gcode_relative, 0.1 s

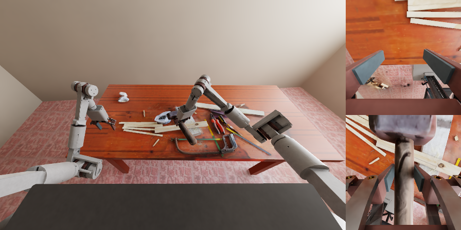R 548 -44 169, 21 17 -96, 46 -89 -6, 36. L 520 406 147, -2 1 -100, -3 -100 -1, 78. Base. Camera 113 -1 768, 64 0 -77, 0 -100 0

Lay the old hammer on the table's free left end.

T1 G91 G1 X-4.6 Y11.7 Z4.1 A-0.5 B-1.1 C-0.2 S0.0
